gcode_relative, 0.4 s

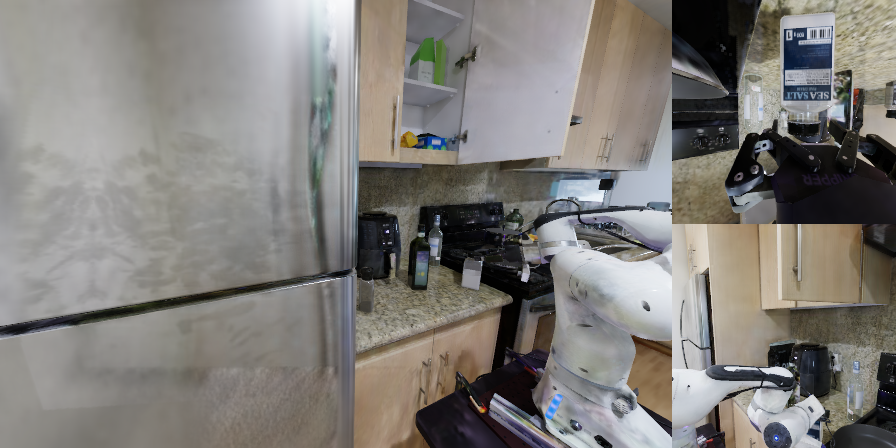R 456 -296 154, 85 43 -31, -44 90 1, 88. Camera -155 665 499, 91 -37 -20, -38 -93 -1

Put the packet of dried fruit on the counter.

G91 G1 X-17.6 Y-3.0 Z69.7 A0.0 B-0.2 C-2.7 S87.8
